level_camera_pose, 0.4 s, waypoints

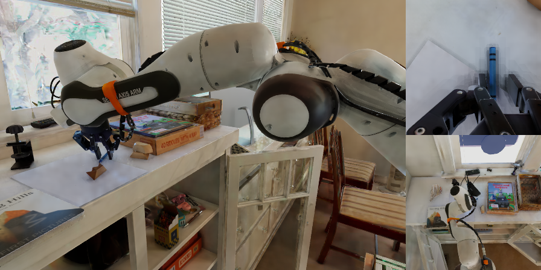R -298 289 751, -2 91 42, 100 0 4, 32. Camera 303, 0 29 96, 100 0 0
R425572438498591542600500504032

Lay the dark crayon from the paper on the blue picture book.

R425572437499591542600500503000
